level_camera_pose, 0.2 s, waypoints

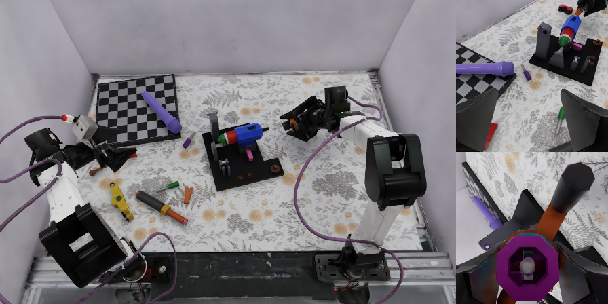R 180 853 618, -51 66 55, 43 75 -51, 57. L -301 727 478, 75 9 65, 66 -1 -75, 79. Camera 963, -2 86 51, 100 2 0
R545713404449566555543575449057 L425682370575509565566499425079

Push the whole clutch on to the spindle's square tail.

R536718406436559548518573434044
